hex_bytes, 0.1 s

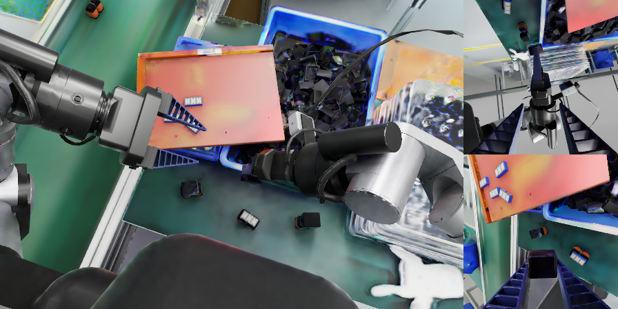R 44 611 164, -53 80 26, 81 57 -11, 41. L -58 477 178, 81 58 -10, 23 -16 96, 53. Camera 835, 0 95 32, 100 0 0

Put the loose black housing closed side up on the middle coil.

800800800800800800B8280F8028187F48028FC7CD
